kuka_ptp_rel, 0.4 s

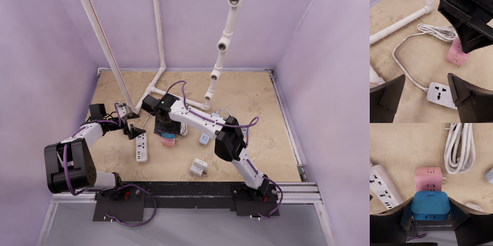R joints 57 132 125 -76 11 61, 249 85 97, 22 0 -97, -7 -100 -1, 65. L joints 14 82 39 -14 70 56, 302 221 105, 39 -87 -30, -91 -41 1, 87. Camera -108 10 855, 48 0 -88, 0 -100 0

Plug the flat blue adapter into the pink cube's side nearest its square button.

R: PTP_REL {A1 0.01, A2 -0.04, A3 -0.18, A4 0.13, A5 0.00, A6 0.01}
R: GRIP(23.3)
L: GRIP(88.4)
